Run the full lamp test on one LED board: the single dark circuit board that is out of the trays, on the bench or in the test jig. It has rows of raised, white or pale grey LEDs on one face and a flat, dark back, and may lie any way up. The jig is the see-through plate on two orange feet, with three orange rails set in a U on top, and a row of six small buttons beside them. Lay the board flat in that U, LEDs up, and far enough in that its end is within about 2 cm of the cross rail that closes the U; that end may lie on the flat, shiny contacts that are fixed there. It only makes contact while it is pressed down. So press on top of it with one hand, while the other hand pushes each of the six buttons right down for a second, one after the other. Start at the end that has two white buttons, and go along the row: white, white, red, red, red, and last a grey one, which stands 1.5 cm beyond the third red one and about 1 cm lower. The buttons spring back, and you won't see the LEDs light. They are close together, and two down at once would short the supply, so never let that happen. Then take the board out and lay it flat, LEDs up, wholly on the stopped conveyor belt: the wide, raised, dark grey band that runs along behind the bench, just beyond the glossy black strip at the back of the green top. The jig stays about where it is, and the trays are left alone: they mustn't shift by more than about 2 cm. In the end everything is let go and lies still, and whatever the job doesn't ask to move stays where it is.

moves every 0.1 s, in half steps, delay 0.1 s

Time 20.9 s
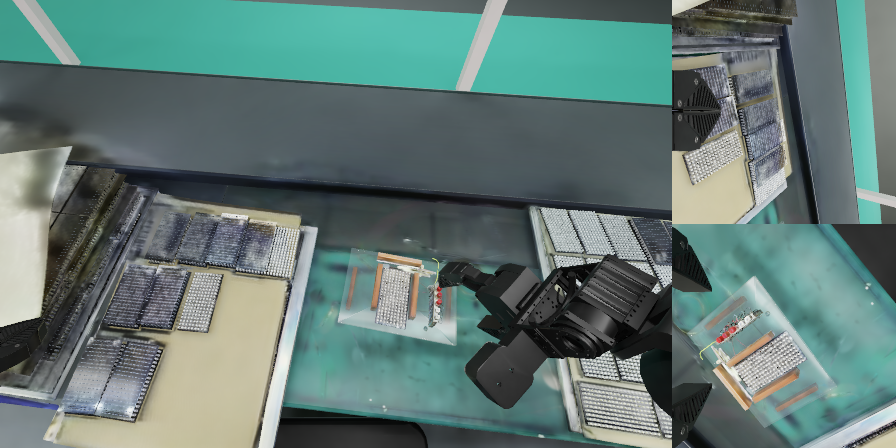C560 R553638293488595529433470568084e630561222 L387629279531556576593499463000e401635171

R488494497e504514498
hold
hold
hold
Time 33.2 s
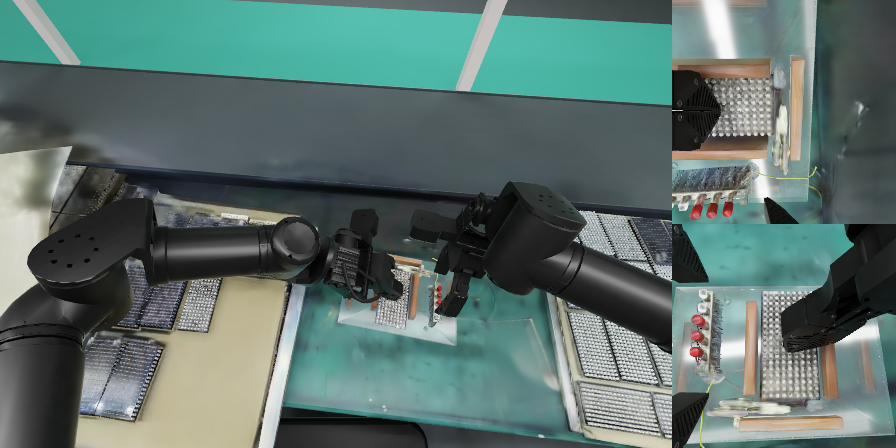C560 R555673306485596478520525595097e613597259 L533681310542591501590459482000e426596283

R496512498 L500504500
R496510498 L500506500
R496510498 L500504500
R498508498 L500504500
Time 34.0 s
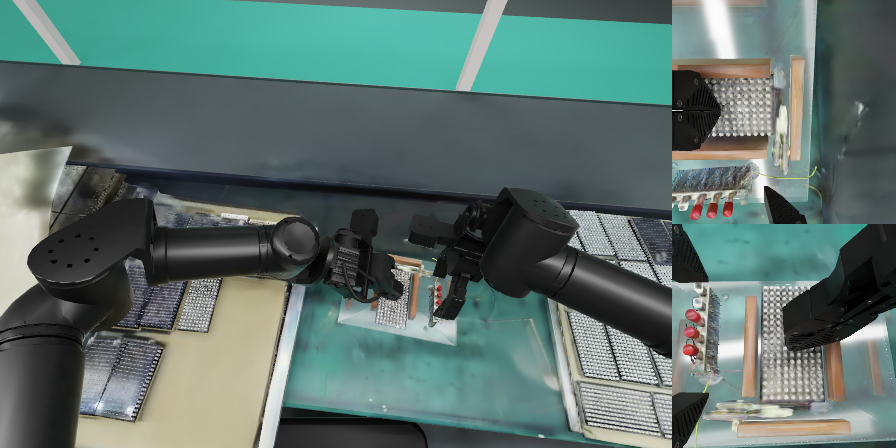C560 R555677305485596477520525595097e613599259 L533681310542591501590459482000e426596283

R498506498 L500504500
R496506498 L500506500
R496506500 L500506500
R496504500 L500504500
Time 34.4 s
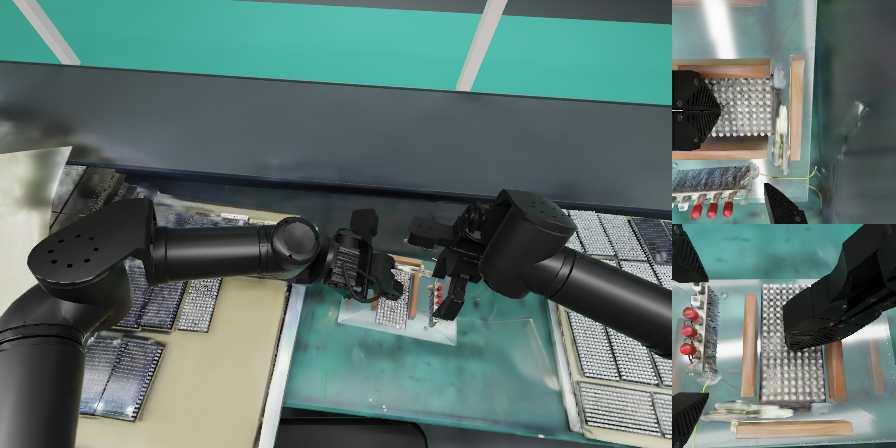C560 R555678305485596477520525595097e612599259 L533681310542591501590459482000e426596283

R496504500 L500504500
R496506500 L500504500
R498506498 L500506500
R498506498 L500506500
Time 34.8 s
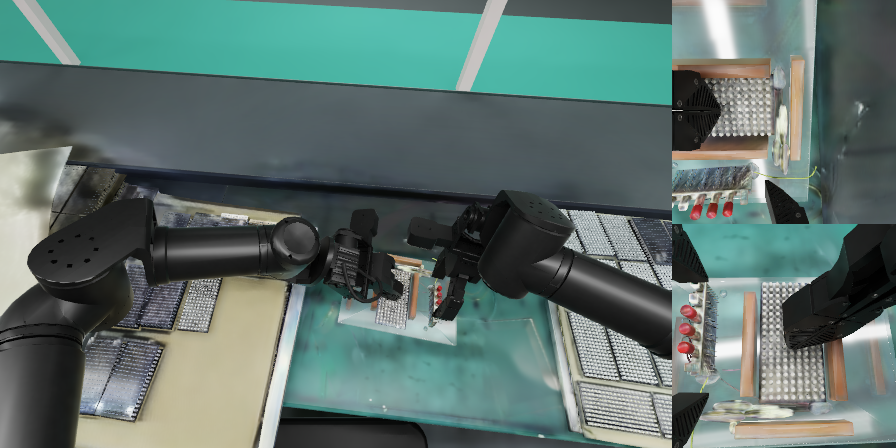C560 R555679305485596477520525595098e612600259 L533681310542591501590459482000e426596283

R498506498 L500504500
R498506498 L500504500
R498504498 L500504500
L500504500
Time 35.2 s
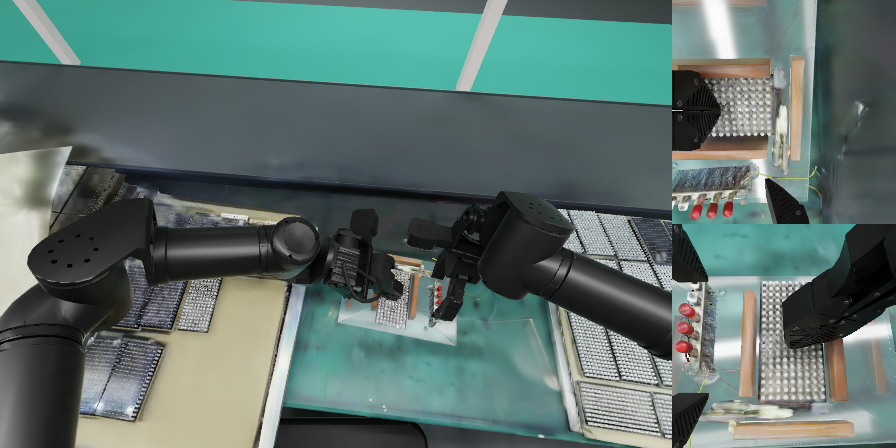C560 R555680305485596478520525595098e612600259 L533681310542591501590459482000e426596283

L500506500
L500506500
L500504500
L500504500
L500504500
L500506500
L500506500
L500504500
L500504500
L500504500
L500504500
L500506500
L500506500
L500504500
L500504500
L500504500
L500504500
R500490500 L500506500
R498478500 L500506500
R501480512 L500504500
R505490526 L500504500
R507496526 L500506500
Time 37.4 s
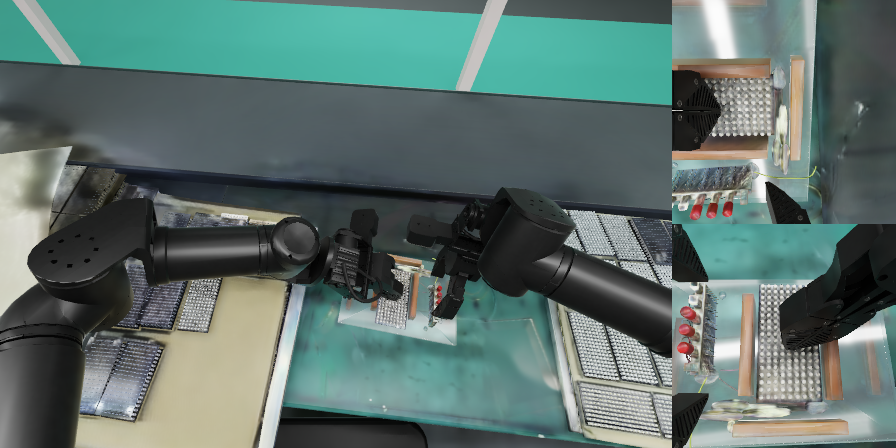C560 R555678306485596477519526595098e612599259 L533681310542591501589459482000e426596283

R505504516 L500504500
R502512506 L500504500
R502514502 L500506500
R500512500 L500506500
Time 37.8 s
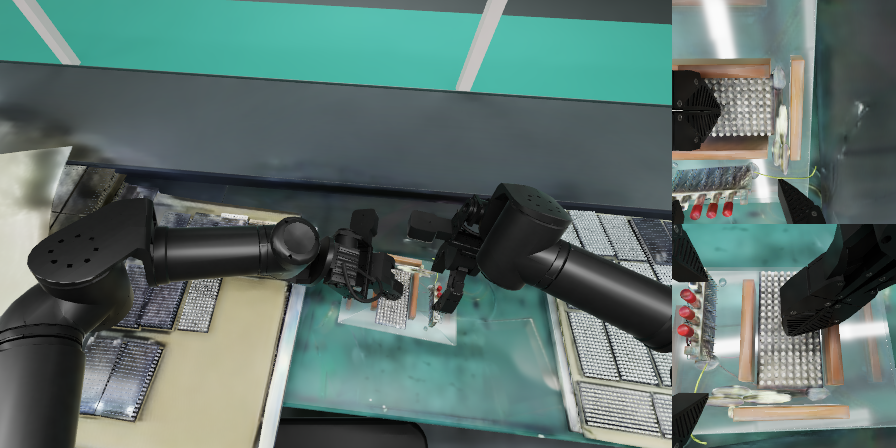C560 R555679309485596477520525595098e611599260 L533681310542591501589459482000e426596283

R500506500 L500504500
L500504500
L500504500
L500504500
L500506500
L500506500
L500504500
L500504500
L500504500
L500504500
L500506500
L500506500
R500490500 L500504500
R500478500 L500504500
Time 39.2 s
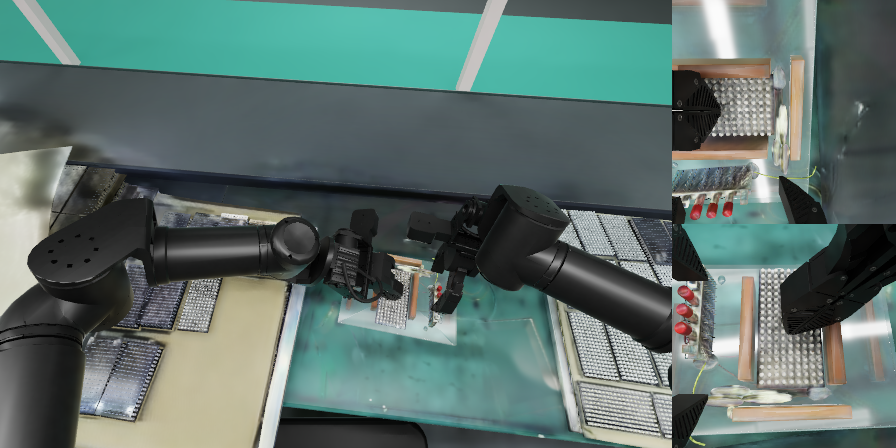C560 R555680309485596477520525595099e611600260 L533681310542591501589459482000e426596283

R500468502 L500504500
R502468504 L500506500
R507480516 L500506500
R509490526 L500504500
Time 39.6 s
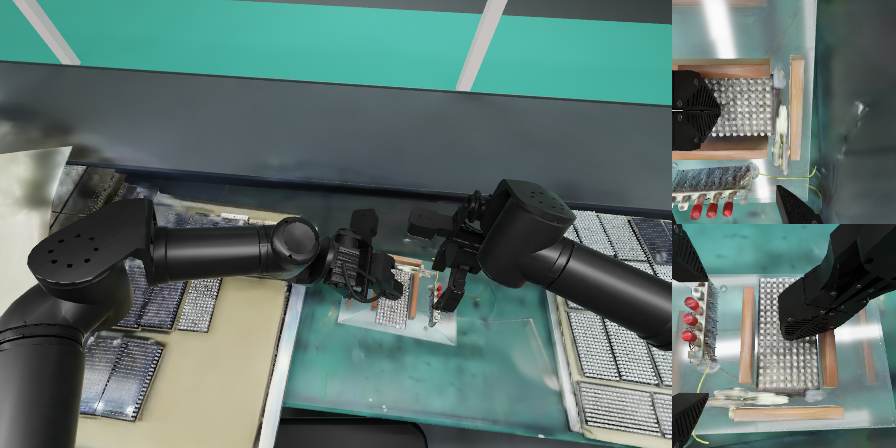C560 R555676309485596477519526595098e611598261 L533681310542591501589459482000e426596283

R507494528 L500504500
R503502516 L500504500
R502510506 L500506500
R502512502 L500506500
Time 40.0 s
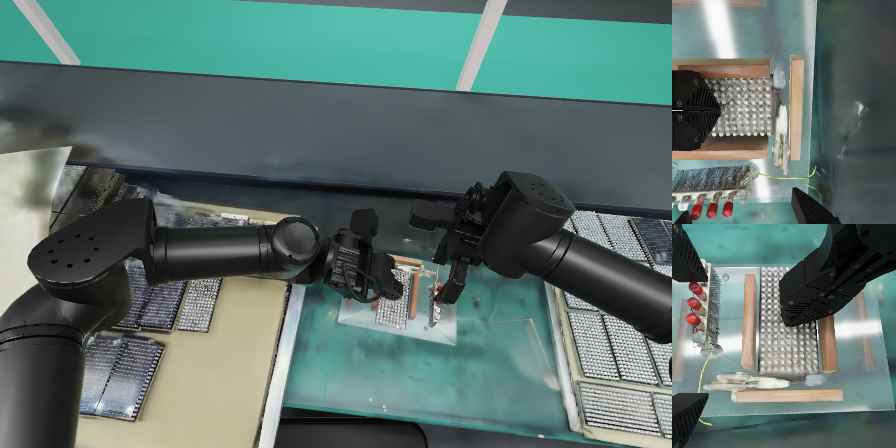C560 R556676313485596477520525595098e610598262 L533681310542591501589459482000e426596283

R502510502 L500504500
R502506502 L500504500
L500504500
L500506500
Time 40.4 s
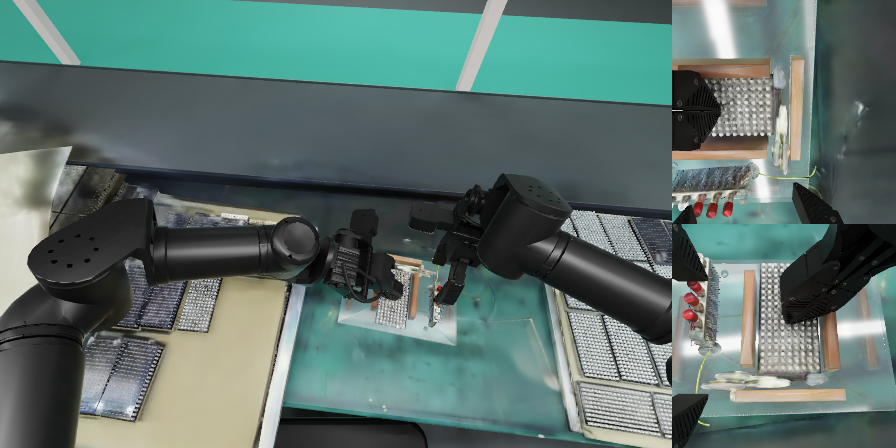C560 R556678313485596477519526595099e610598262 L533681310542591501589459482000e426596283

L500506500
L500504500
L500504500
L500504500
L500506500
L500506500
L500504500
L500504500
L500504500
L500506500
L500506500
R502490500 L500504500
R502478500 L500504500
R502480502 L500506500
R505488510 L500504500
R505494512 L500504500
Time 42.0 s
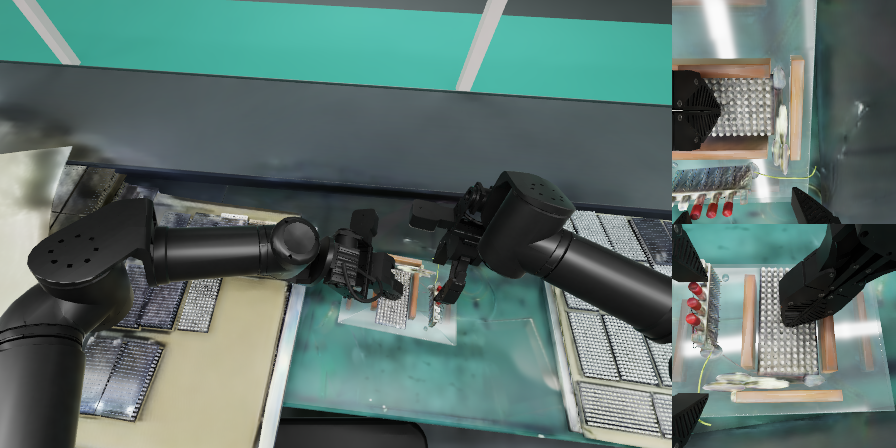C560 R556676313485596477519526595098e610598262 L533681310542591501589459482000e426596283

R505494516 L500506500
R503496514 L500506500
R503496514 L500504500
R503496512 L500504500
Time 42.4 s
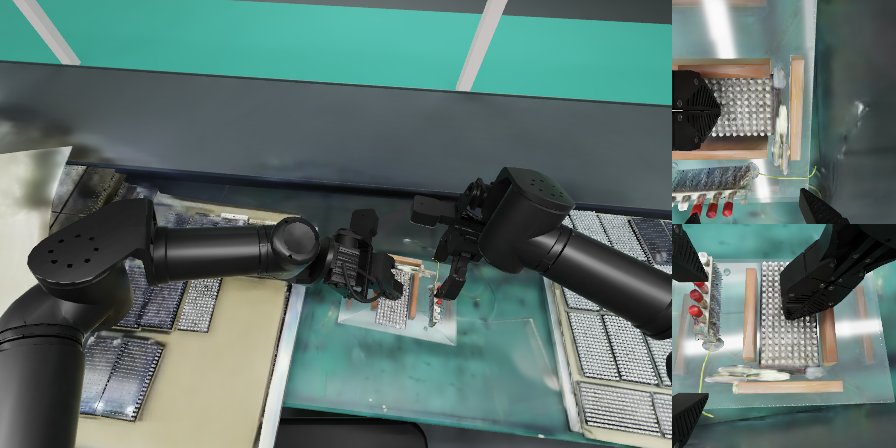C560 R556676315485596477520526595098e609597263 L533681310542591501589459482000e426596283

R503494512 L500506500
R502494508 L500506500
R502498506 L500504500
R502500504 L500504500
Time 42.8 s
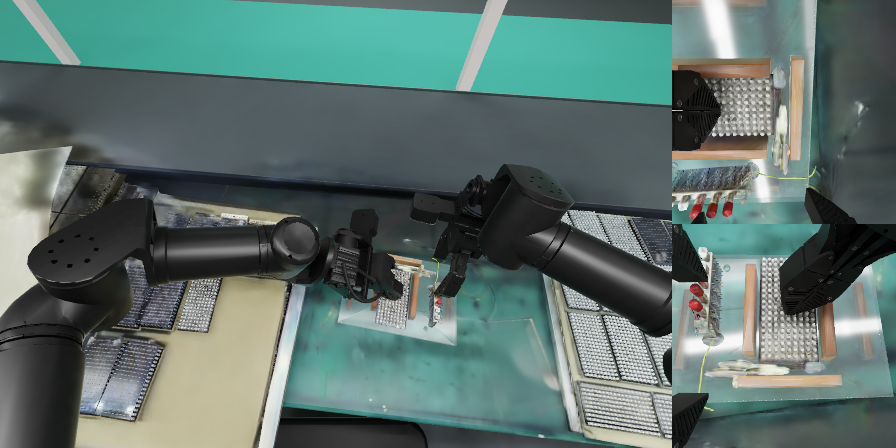C560 R557676316485596477520526595098e609597263 L533681310542591501589459482000e426596283

R502502502 L500506500
R502502502 L500506500
R502502502 L500504500
R500502502 L500504500
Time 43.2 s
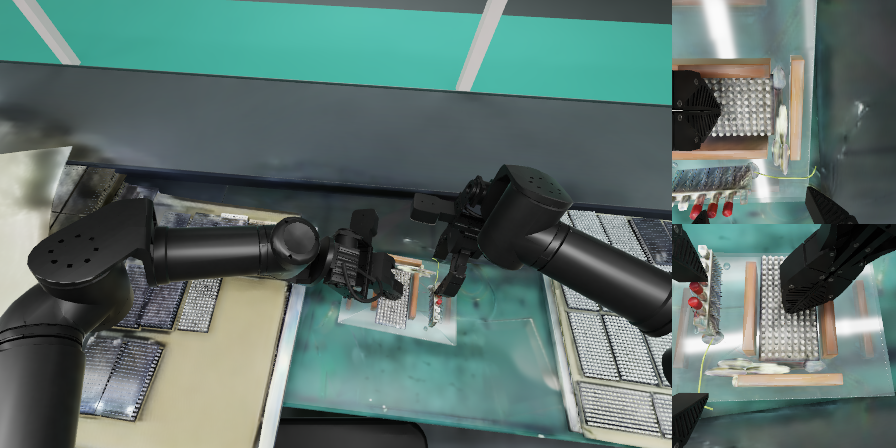C560 R557676316485596477520526595098e609598263 L533681310542591501589459482000e426596283

R500504500 L500506500
R502504502 L500506500
R502502502 L500504500
R502502502 L500504500
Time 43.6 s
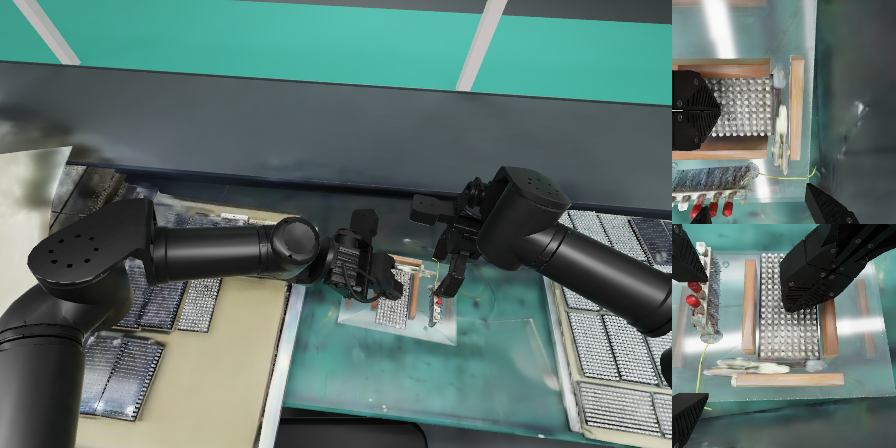C560 R557677316485596477519525595098e608598263 L533681310542591501589459482000e426596283

R502504502 L500506500
R502504502 L500506500
R502504502 L500504500
R502502500 L500504500
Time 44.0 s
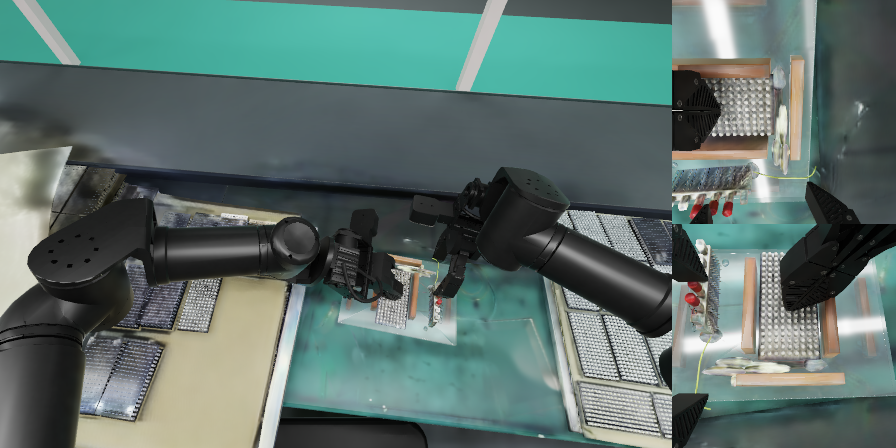C560 R557678316485596477519526595099e608598263 L533681310542591501589459482000e426596283

L500506500
L500506500
L500504500
L500504500
L500506500
L500506500
L500504500
L500504500
L500504500
L500504500
L500506500
L500506500
L500504500
L500504500
L500506500
L500504500
L500504500
L500506500
R502490500 L500506500
R502478500 L500504500
R505480514 L500504500
R507488528 L498506500
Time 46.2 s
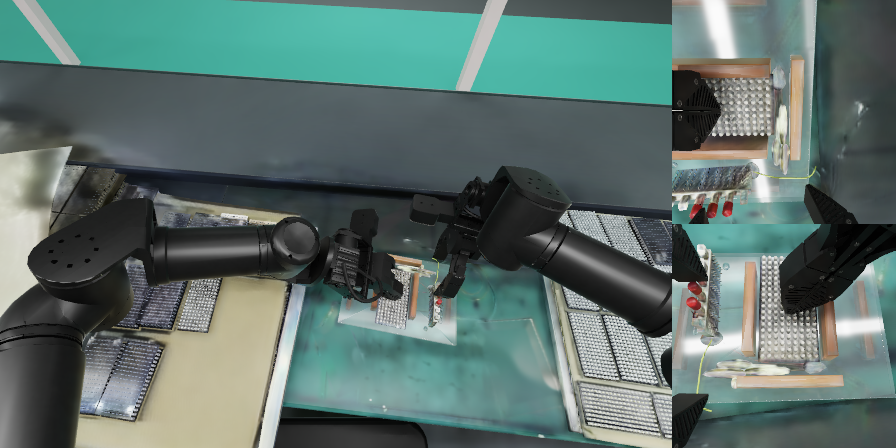C560 R557676316485596477519526595098e608598263 L533681310542591501589459482000e426596283

R507494526 L500506500
R503504514 L500504500
R502512506 L500504500
R500514502 L498506500
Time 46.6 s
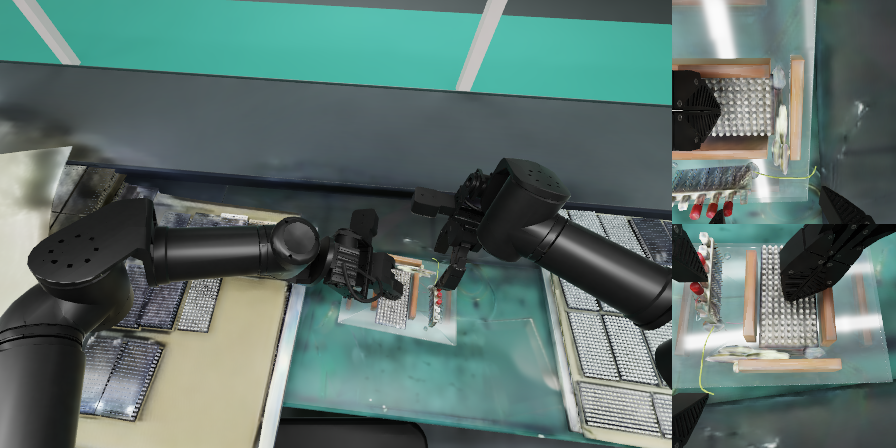C560 R558677320485596477520525595098e607598265 L533681310542591501589459482000e426596283

R502512502 L498506500
R500506502 L500504500
L500504500
L498506500
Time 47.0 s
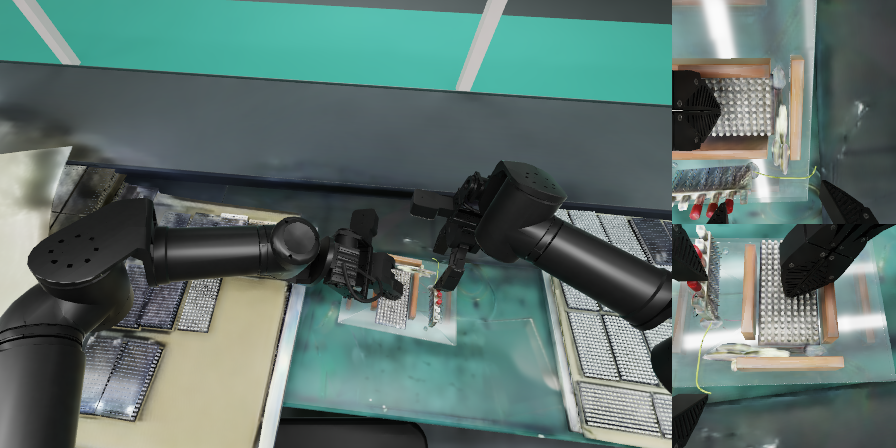C560 R557678320485596477520526595099e607598265 L533681310542591501589459482000e426596283

L498506500
L500504500
L500504500
L498506500
L498506500
L500504500
L500504500
L498506500
L498506500
L500504500
L500504500
R502490500 L498506500
R502478500 L498506500
R502478502 L500504500
R505488512 L500504500
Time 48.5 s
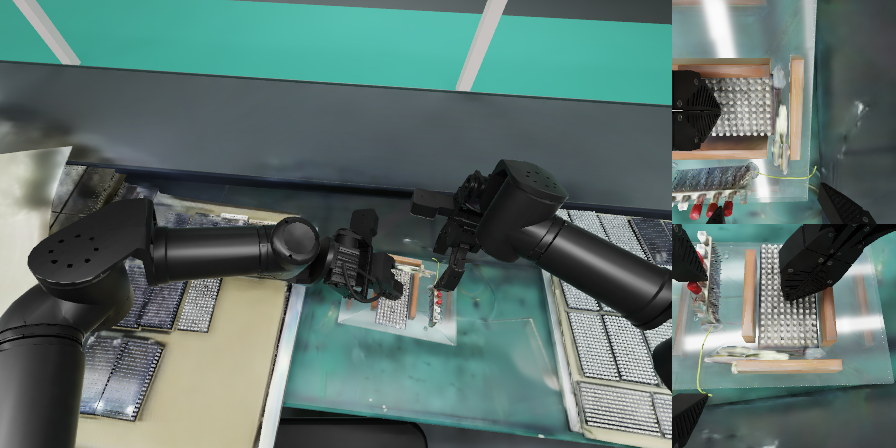C560 R557677320485596477519526595098e607598265 L533681310542591501589459482000e426596283

R505494516 L498506500
R505496520 L498506500
R503494520 L500504500
R505494514 L500504500
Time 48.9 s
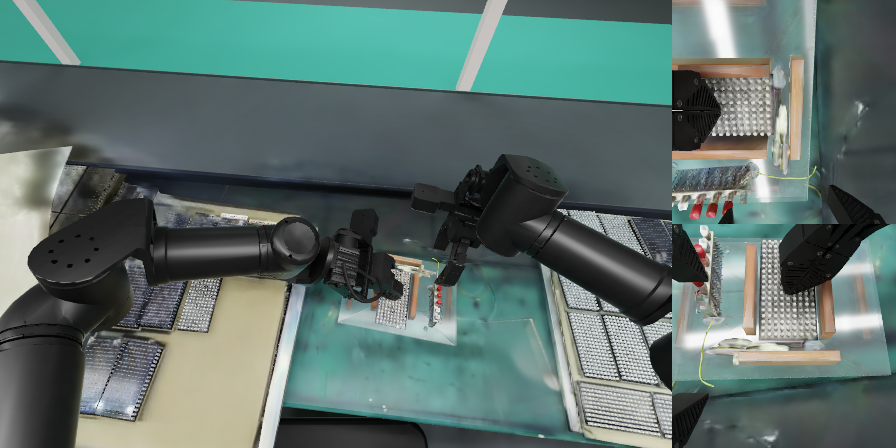C560 R558676322485596477520526595098e606597266 L533681310542591501589459482000e426596283

R502500508 L498506500
R502504504 L498506500
R500508502e500492502 L500504500
R502508502e500492502 L500504500
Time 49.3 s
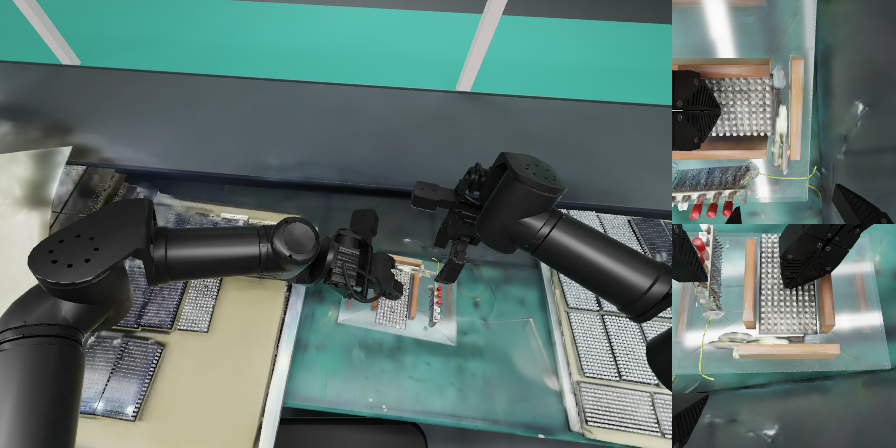C560 R558677323485596477520526595098e605597266 L533681310542591501589459482000e426596283

R504502504 L498506500
R502502504 L498506500
R500502504 L500504500
R500504502 L498504500
